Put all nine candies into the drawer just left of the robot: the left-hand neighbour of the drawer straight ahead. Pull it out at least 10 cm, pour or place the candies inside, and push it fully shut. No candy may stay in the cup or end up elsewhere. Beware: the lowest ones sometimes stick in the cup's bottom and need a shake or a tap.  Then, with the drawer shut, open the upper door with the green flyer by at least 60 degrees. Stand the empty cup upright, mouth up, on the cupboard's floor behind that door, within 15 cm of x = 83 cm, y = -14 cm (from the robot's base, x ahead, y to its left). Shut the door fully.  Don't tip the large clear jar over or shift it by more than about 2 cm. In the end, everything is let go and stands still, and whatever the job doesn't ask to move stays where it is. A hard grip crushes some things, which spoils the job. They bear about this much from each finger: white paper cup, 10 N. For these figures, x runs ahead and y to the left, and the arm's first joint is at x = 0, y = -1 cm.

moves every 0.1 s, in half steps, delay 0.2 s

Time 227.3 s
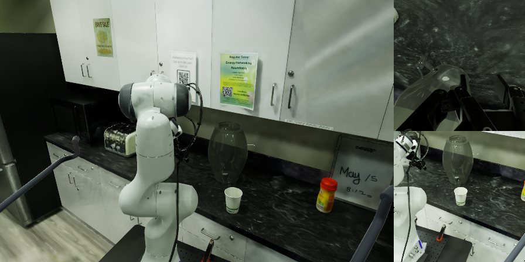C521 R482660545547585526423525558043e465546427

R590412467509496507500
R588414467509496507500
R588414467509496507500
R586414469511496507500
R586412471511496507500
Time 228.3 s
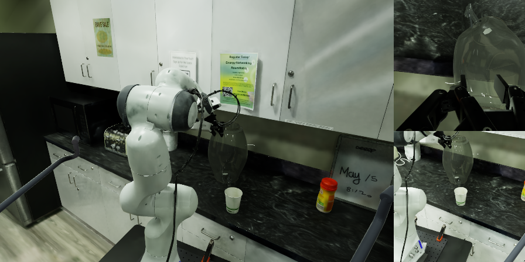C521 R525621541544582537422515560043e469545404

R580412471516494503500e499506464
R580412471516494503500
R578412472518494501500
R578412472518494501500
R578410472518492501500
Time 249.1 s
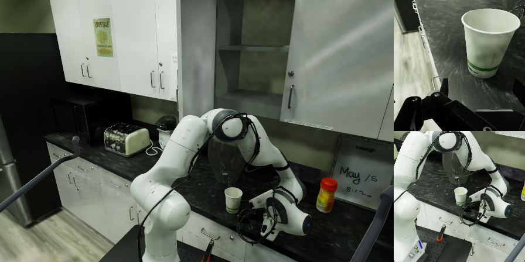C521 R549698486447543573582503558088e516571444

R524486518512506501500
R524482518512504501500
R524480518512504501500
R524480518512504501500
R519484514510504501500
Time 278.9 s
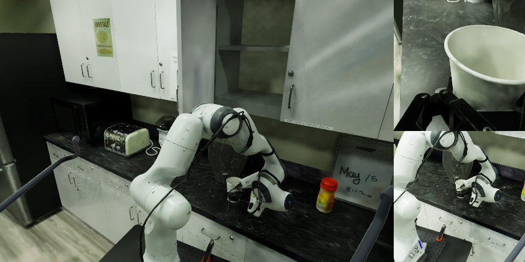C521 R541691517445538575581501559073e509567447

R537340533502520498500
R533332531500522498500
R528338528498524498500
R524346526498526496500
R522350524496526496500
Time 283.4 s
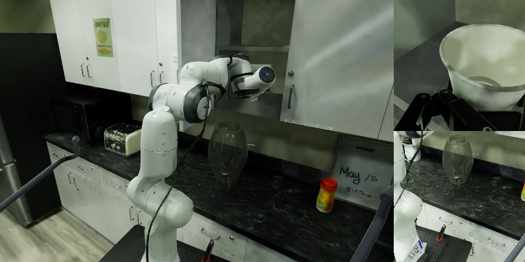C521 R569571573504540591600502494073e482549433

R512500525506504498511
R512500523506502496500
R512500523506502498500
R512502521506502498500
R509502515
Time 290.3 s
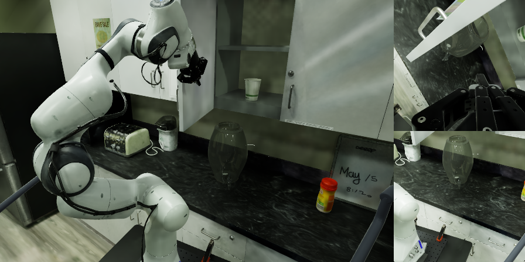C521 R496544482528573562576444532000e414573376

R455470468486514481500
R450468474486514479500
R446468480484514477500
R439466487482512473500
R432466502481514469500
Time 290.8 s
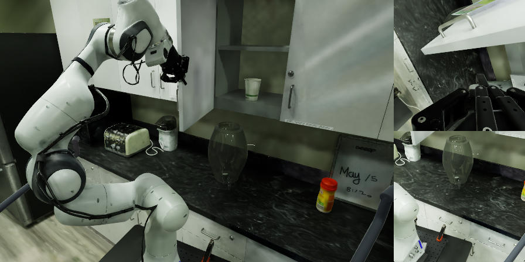C521 R483543478539574554569437537000e408580376

R431464512481514467500
R443464515483514469500
R454464530481514467500
R463464543479514466500
R479464536484514473500
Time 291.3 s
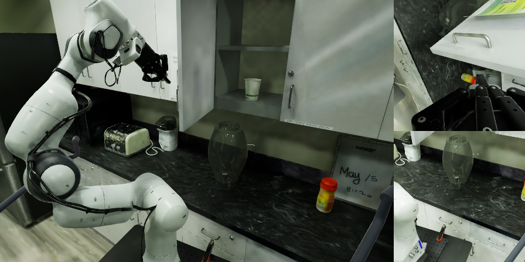C521 R469542481553572544558431544000e404583379

R502464548482514471500
R522460552480514474500
R530458550482512477500
R538456549484508479500
R541452541487506483500
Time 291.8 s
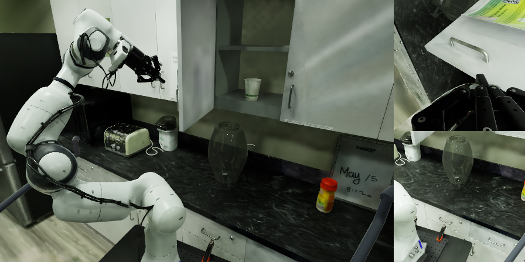C521 R463543490569566531547427550000e399584388

R539450535489504485500
R534450529493502487500
R530450526495500488500
R526450522497500488500
R522450520497500488500
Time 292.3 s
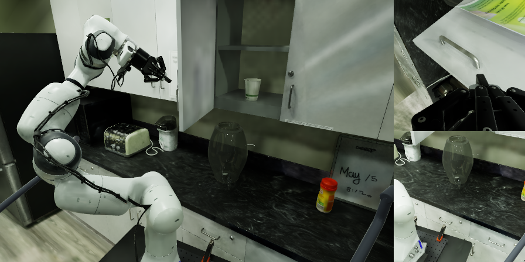C521 R469544498576562519543429556000e398581397

R522452520497500488500
R522452520497500488500
R520452518499500490500
R517452515501500492500
R513452511502498494500
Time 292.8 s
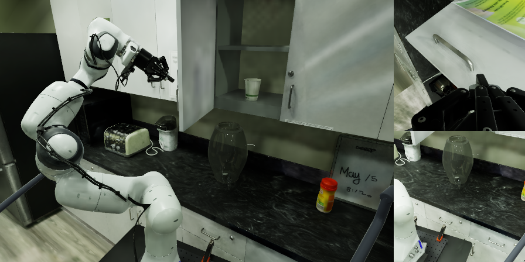C521 R472544500578560516542430558000e399580400

R511452509502498494500
R509452507504498494500
R509452507504498494500
R506452505504498494500
R506460505
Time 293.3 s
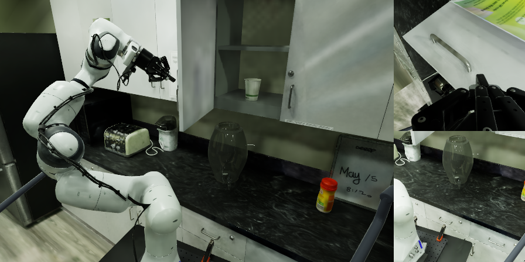C521 R473543501579559515541430559000e399579401

R504472506
R504486502
R502494500
hold
R498504496
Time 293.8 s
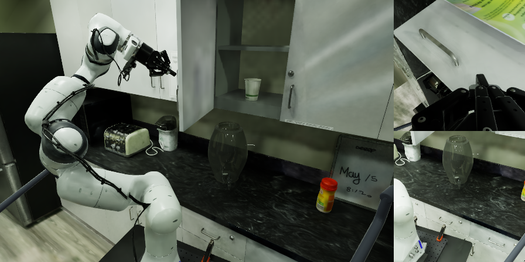C521 R474538502580557516539429559000e401576402

R498504496
R498504496
R498504496
R498504496
R498504496
R498506496
R498506496
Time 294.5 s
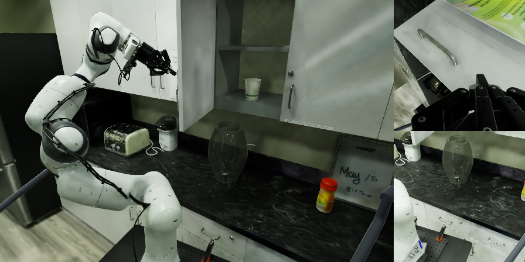C521 R474537502580557516539429558000e401576402

R500506496
R500506498
R502506498
R502504500
hold
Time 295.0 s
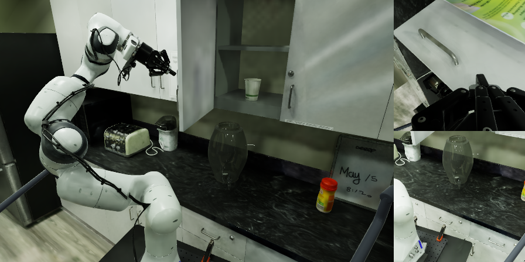C521 R473537502581557516539428558000e401576402

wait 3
R512498495
R525498490
R537500487500496500500
R545500482
R551500480496492498500
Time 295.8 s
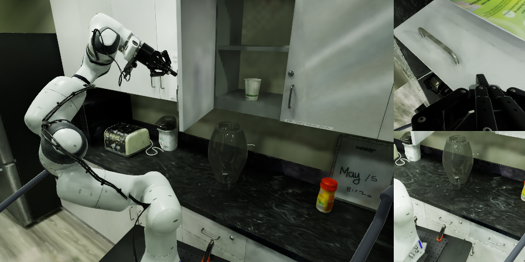C521 R475538501580557516539428557000e401576401

R552500478494490498500
R566500475492486497500
R580500471490484497500
R594500470490480495500
R602500472490480495500
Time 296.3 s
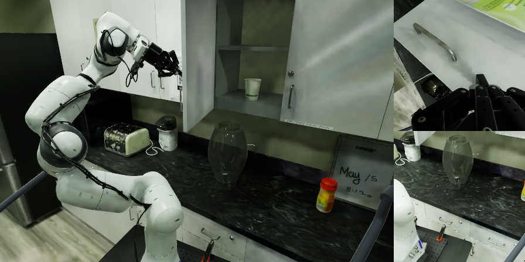C521 R484538499579558520538428559000e402575397

R598500476490480495500
R599502482490480495500
R599502488488478495500
R604502492488478497500
R582502495490482497500
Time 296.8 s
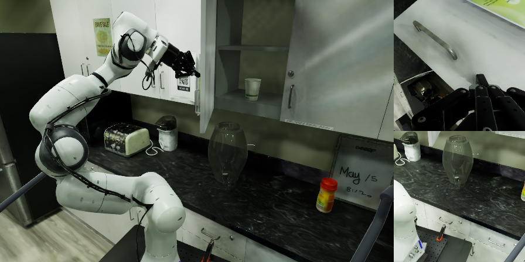C521 R500538494578557527530429564000e406574391

R584500501490482499500
R587500505490480497500
R595498508490478497500
R579498510492482497500
R583498513490482497500
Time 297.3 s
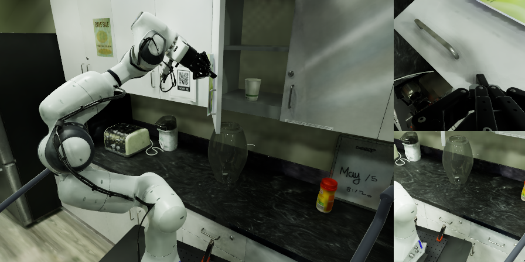C521 R515538493575557534522431569000e411569388

R588496519490482495500
R596496522490480495500
R580496520492482495500
R584496525492482497500
R587494529492480495500
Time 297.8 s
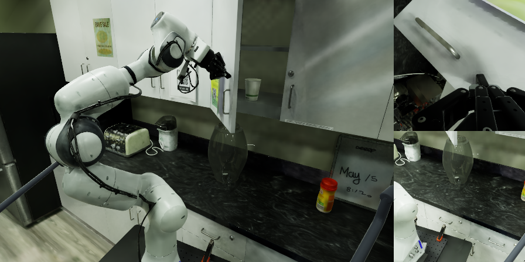C521 R530539494572557539514432572000e418563388

R595492532492478495500
R579490528492482495500
R583490535492482497500
R586484541492480495500
R594482547492478495500
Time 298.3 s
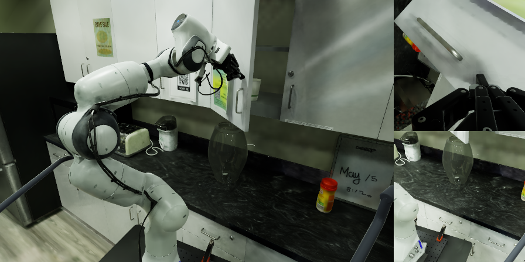C521 R544540498569557545506434575000e427557389

R578480542492482495500
R580480548494482496500
R583480553494480496500
R589480561494478495500
R575480554496482496500
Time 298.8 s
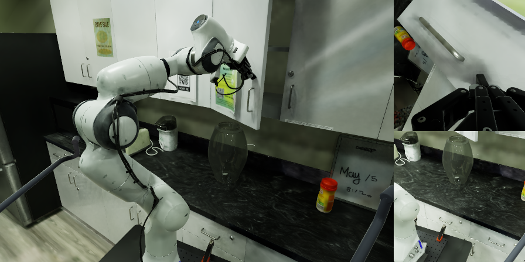C521 R557541504565557549498436577000e438551393

R575480560496480496500
R576478566496478496500
R582476574496476496500
R569476563498480496500
R570478569498480496500
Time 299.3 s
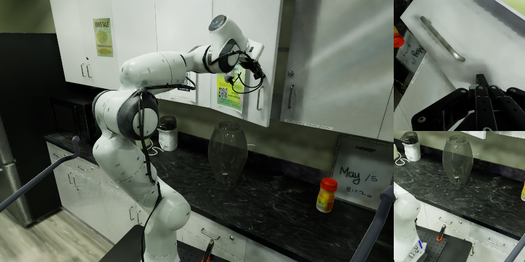C521 R569541512561558554489439578000e450547399

R566478569498482494500
R562476567498482494500
R555476560498484494500
R547476554500484496500
R540476547500486496500
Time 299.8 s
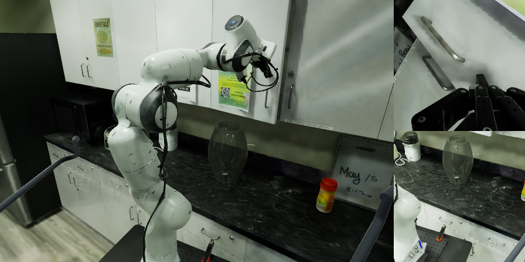C521 R578541520558558557482440578000e460545406

R535476541500488496500
R531476536500488496500
R525476530500490496500
R524478526500490496500
R522478526500492496500
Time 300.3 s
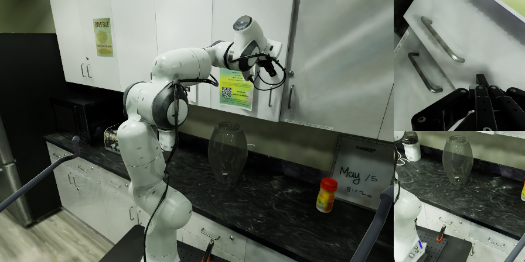C521 R584541527555558560477441578000e466544412

R522478526500492498500
R522478524500492498500
R518480521500492498500
R515480515500492498500
R513480511500494498500
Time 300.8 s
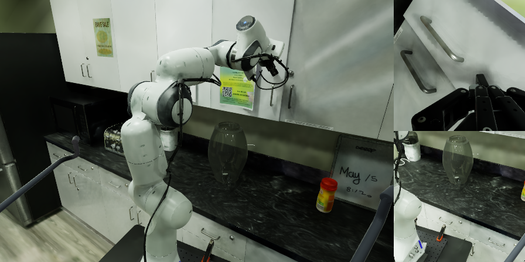C521 R586541530554558561475442577000e469544414

R511480509
R509482507
R509482507
R509484507
R506490505
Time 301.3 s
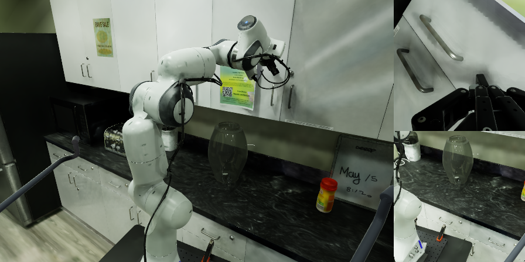C521 R586540531554557562474442577000e470545415

R504492504
R504496506
R504496506
R504498506
R504498506
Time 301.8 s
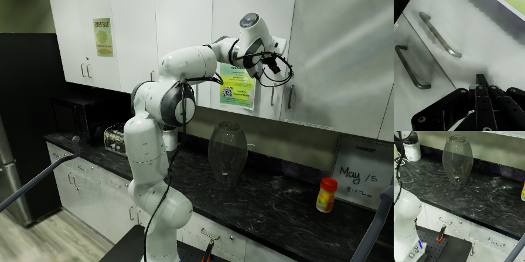C521 R587539531552558562472442577000e471545416

R504498506
R504498506
R504498506
R504498506
R504498506
R504498506
R486490481
R470484456
R457480437
R452486434
R446498430498500502540
R444510432498500504540
R449518436496500504540
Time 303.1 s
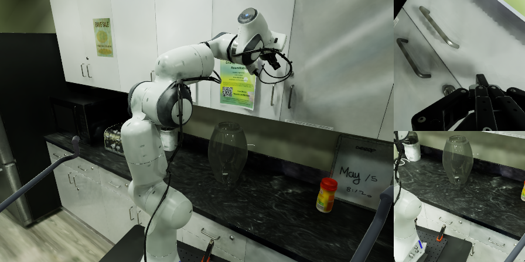C521 R585533527554556563471441576001e468544413

R451522440496500504540
R455524445496500502540
R460524451496500502540
R462526455496500502540
R464526457496500502540
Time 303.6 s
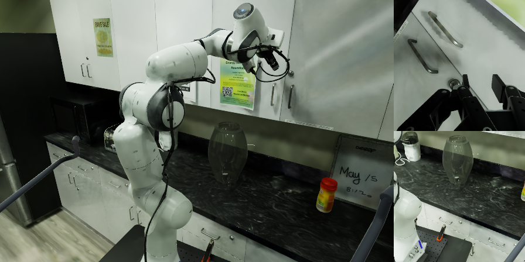C521 R580530520553556564471441576042e464544408

R467526459496500504533
R467524459496500504524
R471526462496500504516
R473526468496500502507
R476528474
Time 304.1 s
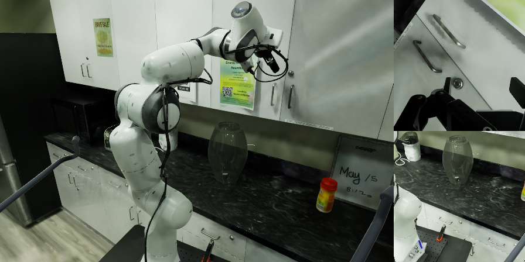C521 R578530517553556564471441576080e462545405

R476528476
R478528478
R478526478
R480526480
R485524483
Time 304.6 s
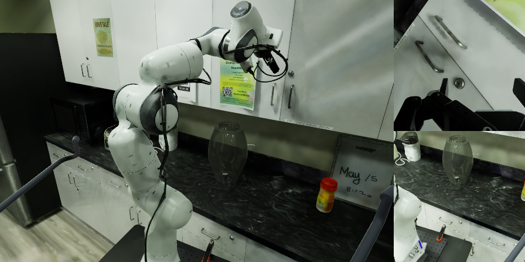C521 R577530516553556564471441576088e460545403

R491522491
R498516496
R504508502
R506500504
R506496504
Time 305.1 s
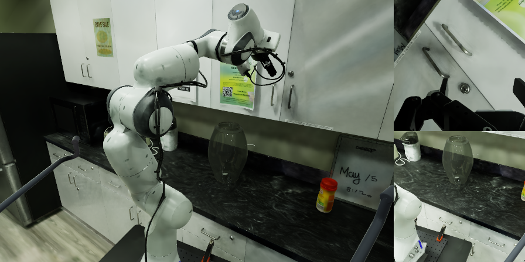C521 R574533513552557563472441576088e458546400

R506494504
R508494503
R508496503
R508496503
R506494504
